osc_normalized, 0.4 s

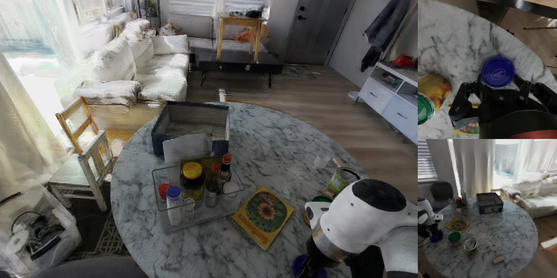R 340 55 -1, -1 0 -100, -17 99 0, 89. Camera 361 420 600, 59 -51 -63, -61 -79 7

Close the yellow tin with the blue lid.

[-0.032, -0.006, -0.002, 0.000, 0.000, 0.000, -1.00]
